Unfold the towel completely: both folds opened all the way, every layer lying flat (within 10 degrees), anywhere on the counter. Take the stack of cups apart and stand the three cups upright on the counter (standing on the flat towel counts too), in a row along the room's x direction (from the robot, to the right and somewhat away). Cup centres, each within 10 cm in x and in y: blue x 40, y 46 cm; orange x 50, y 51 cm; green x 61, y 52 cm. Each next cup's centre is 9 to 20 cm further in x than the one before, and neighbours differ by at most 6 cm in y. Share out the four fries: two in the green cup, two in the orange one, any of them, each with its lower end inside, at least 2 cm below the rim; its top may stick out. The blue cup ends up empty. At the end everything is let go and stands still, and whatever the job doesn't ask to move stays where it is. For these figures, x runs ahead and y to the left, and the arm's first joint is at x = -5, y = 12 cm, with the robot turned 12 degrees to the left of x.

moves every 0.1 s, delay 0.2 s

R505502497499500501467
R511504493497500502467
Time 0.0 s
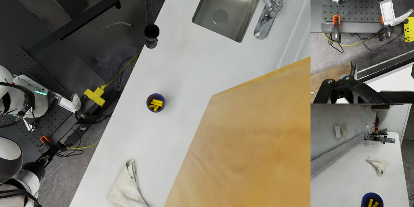C586 R404693216492596529568484572088e332593281

R525508484493499504470
R540512474489499506479
R555517464485499508488
R565521458483498510500
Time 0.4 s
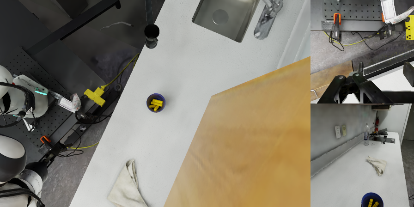C586 R408695214490597524567488573058e336592278

R570524453482498512500
R574526451482499512500
R576526450482499512500
R577526450482499511500
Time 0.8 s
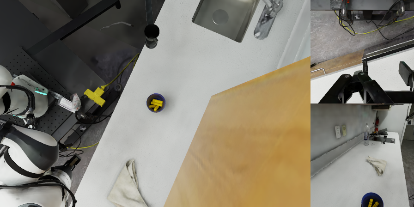C586 R426700203481598506566509575055e351590268

R577526450482499511500
R578526450482499510500
R578526450481499510500
R578525450481500510500
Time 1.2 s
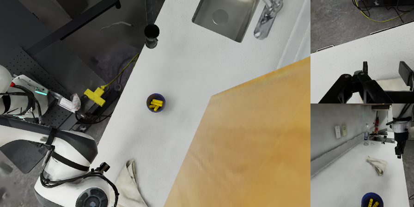C586 R445707190470594487562530573055e372593254

R576524451481500511500
R575523452482501512500
R575523451481501512500
R575523450481501512500
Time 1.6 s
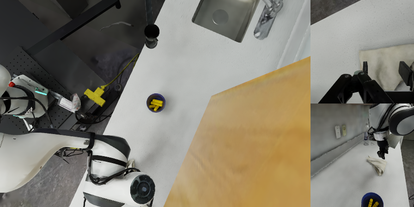C586 R466714178463587469556548567055e392604243

R569521452481501511500
R564519456482501510500
R551514465486502508500
R539509473489502506500
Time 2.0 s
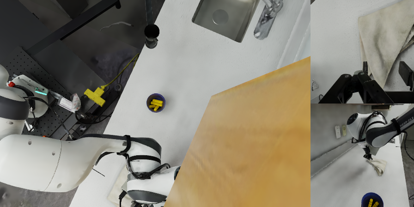C586 R485721166455576454550564558055e411621237

R525502481493502504500
R515497487495501502500
R507494491497500502500
R503492494
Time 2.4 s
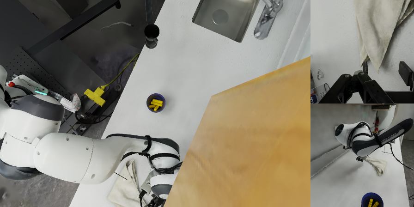C586 R494725160452571449548570552055e421636236

R501492496
R500493497
R500495498
R500498499
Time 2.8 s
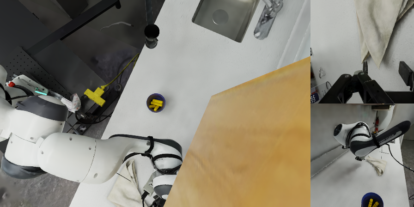C586 R495724159451570448548571551055e422638236

hold
hold
hold
hold
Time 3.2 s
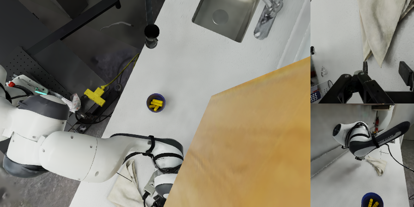C586 R495723159451569447547572551055e423639237

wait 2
R500504500499500501500
R500508500498500502500
R500517500495500504500
R501525500493499506500
R499531498492500506500
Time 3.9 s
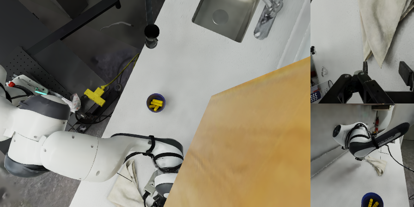C586 R495724159449567446545574550055e424641237

R498533496492500505500
R494526490493501503500
R491518486495501501500
R488509482497502499500
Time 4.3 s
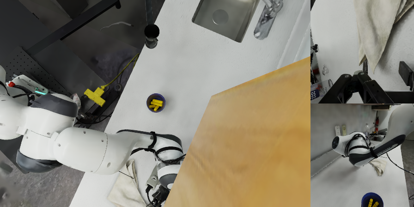C586 R494733158446560441538580547055e426647238

R487503481498501498500
R486502482498501497500
R485502483497501496500
R486497489492502495500
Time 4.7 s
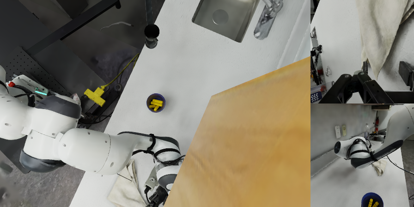C586 R490734152443556440537583543055e427649237

R487492495488502495500
R488484502482503494500
R490478508478504494500
R489474512475505494500
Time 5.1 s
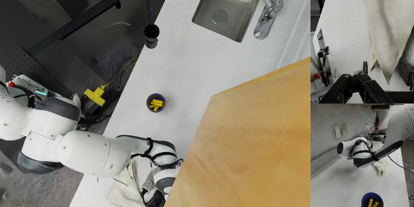C586 R487733149442551436539586533055e427648238

R487472514474506495500
R485471513473507495500
R484471512472507495500
R485474510474506496500
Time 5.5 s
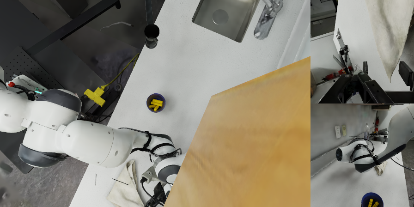C586 R486725151441535427543590508055e428647243

R486478508476506496500
R489486505482504497500
R491492503486503497500
R493497501492502498500
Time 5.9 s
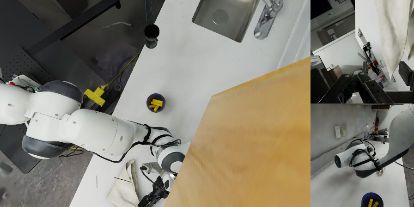C586 R483716154437519424546587484055e429647248

R494500499495501498500
R495502499497501498500
R496503499
R496504500
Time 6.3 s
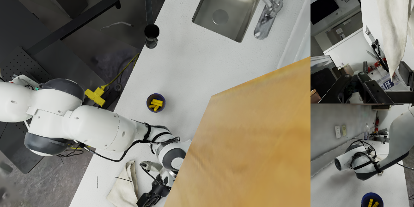C586 R483714154437515424546586478055e430648249

R497504500
R497504500
R497503500
R497502500
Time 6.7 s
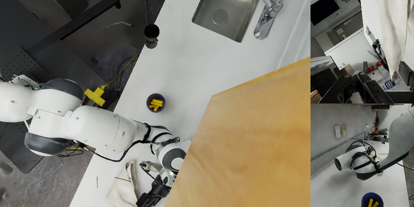C586 R482715154436514424547585476055e430648249

R498501500
hold
hold
hold
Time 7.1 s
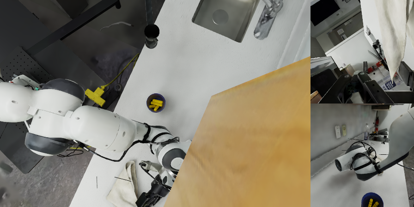C586 R482716154436514424547585476055e430649249

R500499500501500500460
R500499500501500500460
R498495501500500498460
R496491502499500496460
R490480505495500490467
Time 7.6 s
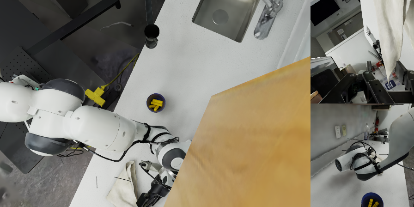C586 R482715154436514424547585476034e430648249

R485470509493499485476
R480460513490499479484
R476454516488498474492
R474455517486498471493
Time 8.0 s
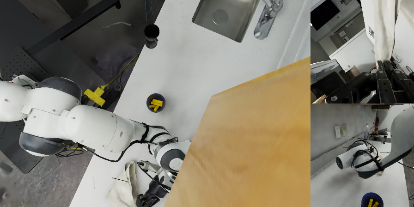C586 R479709155436515424556576468008e427640251

R472459517485497469493
R474470517485498468493
R476478516485498468493
R478488515484498468493
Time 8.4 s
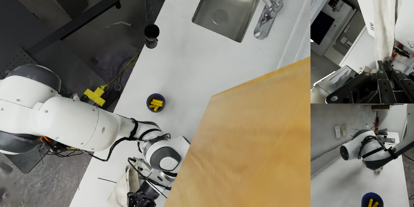C586 R473696159441519422574550456008e419624255

R481493514483498468493
R480502515483499468493
R480507516483499467493
R480512517484498470493
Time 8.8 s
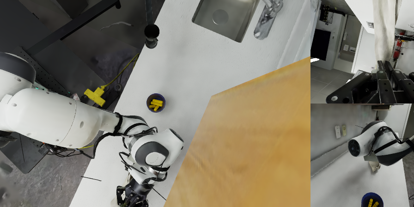C586 R467692164446521418584516449008e411613258

R480514516485498472493
R483512513489498478493
R487509510493497483493
R494505505497497489493
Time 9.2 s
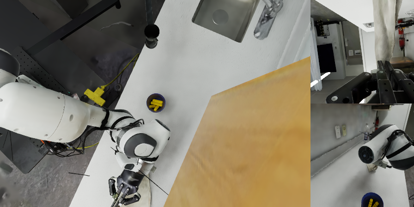C586 R460696169451520415584484448007e406608260

R499502501500497493493
R503501499501498495493
R505500498502498496493
R505500498502498497493
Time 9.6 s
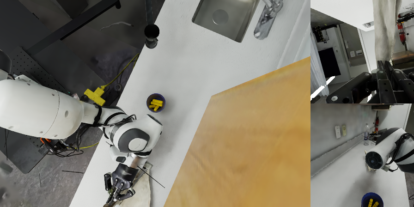C586 R457697170453520414583476450007e403607261

R506500498502498497493
R505500499502498498493
R503500499
hold
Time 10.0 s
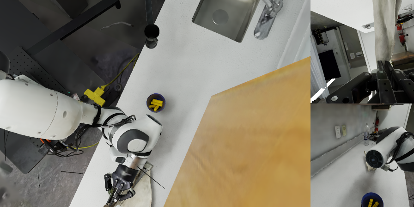C586 R458697170455522414583474450007e403606261

hold
hold
R498501503500500501540
R496502504500500501540
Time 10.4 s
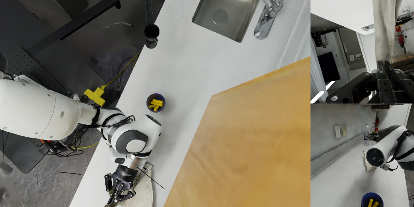C586 R459697170456523413583474451007e402606261

R492502511500500501538
R489502517499500500529
R492501525500500499520
R496500531501500499512
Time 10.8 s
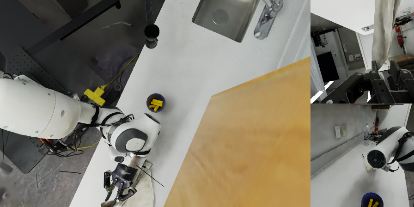C586 R458699172456522413584475452035e402605262

R511507531507499499500
R523514529512498500500
R539527520520495500500
R552537511526493501500
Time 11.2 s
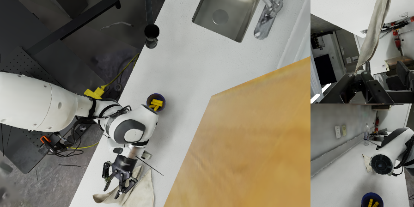C586 R460701180460527412586476454047e400604263

R561545504529491501500
R566551498531490502500
R564552496529491503500
R560552495527492503500
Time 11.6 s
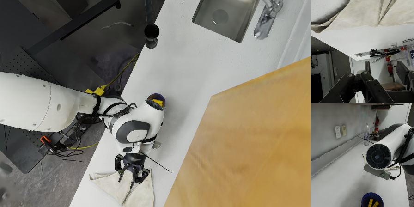C586 R475712185471551419591487460047e402606261

R548543496521494503500
R538536497516496503500
R524526498510499503500e522522492
R514518499506500503500
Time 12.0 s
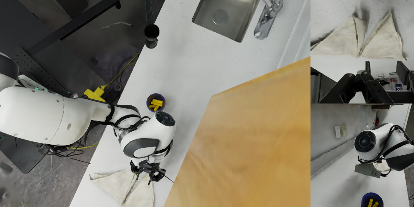C586 R490722184478568430594496467047e407610257

R508513500503501503500
R505511499502502503500
R503510499502502502500
R503510499502502502500
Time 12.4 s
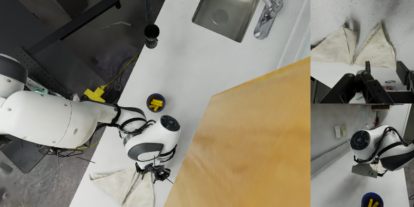C586 R492724184479570432595498468047e410613256

R502508498501502502500
R501506497
R500503498
R498500499
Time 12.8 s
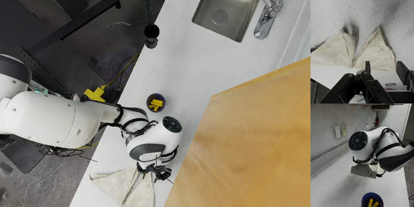C586 R494727184478571434595499467047e411614256

R497497500
R497496500
R497497501
R498498501
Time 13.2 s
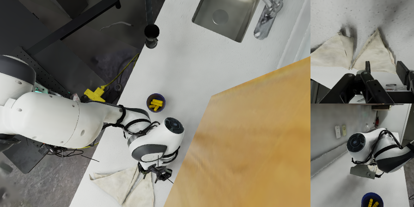C586 R494727183476571433594500467047e412615256

R498499502
R498499502
R498499502
R498499502
R498499502
R498502501
R497505501499499501500
R495514499498499501500
R494522497496499502500
R494528495495498502500
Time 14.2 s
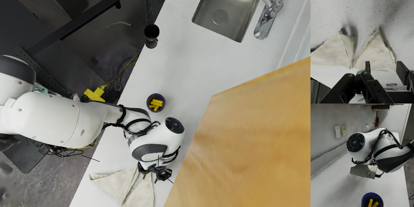C586 R493728184476571433594501466047e413616256

R497533493493498501500
R500530493494498500500
R503526494495498499500
R506518494496498497500
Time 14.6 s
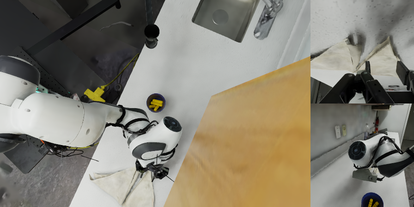C586 R490735183473568432594504466047e415618256

R508512494496498497500
R510508494497497496500
R510507494497497496500
R509507494497498496500
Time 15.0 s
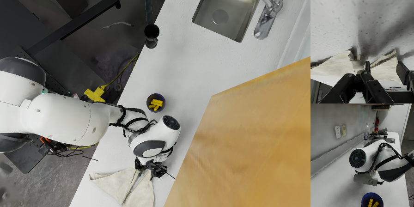C586 R489738183472567431594504466047e416620256

R508507494497498497500
R508507494497498497500
R508507494497498497500
R507507495498498497500
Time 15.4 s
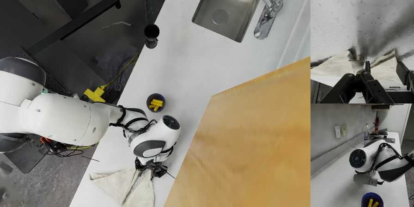C586 R489738183473567430594503467047e416620256

R505506497
R503502498
R502499499
hold
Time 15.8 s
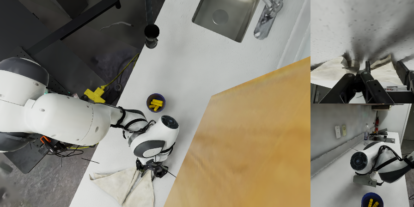C586 R491740182476566429595500468047e417621256

hold
hold
R500499500500500500460
R500499500500500501460
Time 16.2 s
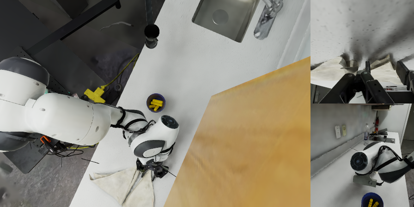C586 R491740182476566429595500468047e417621256

R500499500500500501460
R499500500500500501465
R499493500503500498465
R498486499506500496466
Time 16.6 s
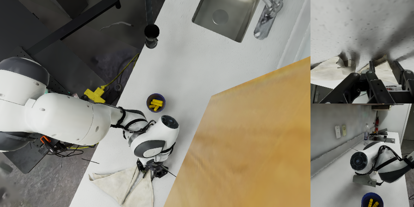C586 R491740182476566429595500469034e417621256

R495467497514500489490
R491449495522500483490
R481428489533500476490
R472413487539500471490
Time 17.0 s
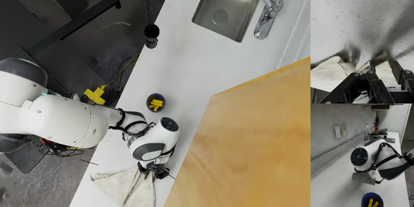C586 R494736180482572433595495468033e412616253

R463411483541499468490
R465432491530498476490
R465443493527498477490
R476465505521498483490
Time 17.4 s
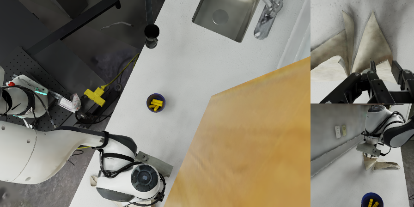C586 R488712169505594466590481461031e394603246

R478468498524498480490
R482475496519498483490
R474466484525499478490
R478472491520499483490
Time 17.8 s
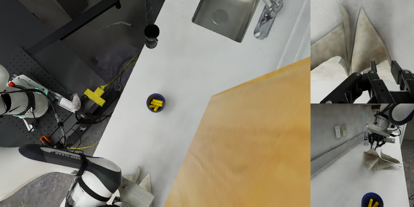C586 R482701165524596487585473456030e381597245

R473467483525499479490
R470463476530499474490
R466467468534499470490
R463473458534499467490
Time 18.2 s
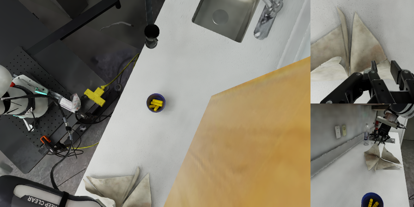C586 R473695158542590508578468446028e376597240

R466488455532499468490
R473500457531499469490
R480510461528498471490
R485515465526498473477
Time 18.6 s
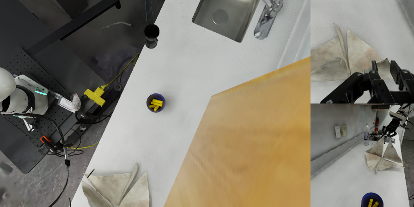C586 R458689145568566533566466433023e373602228

R489516470522497476484
R491514474519497478491
R495511481515497483491
R499507487511497487491
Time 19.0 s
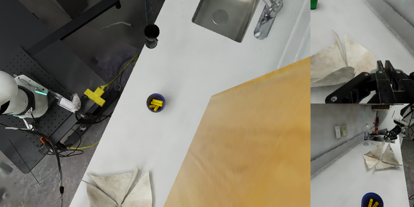C586 R450695135580539545557470424009e373614210

R504499493506497491491
R506493497503497493491
R507488500502498495491
R506486501502498495491
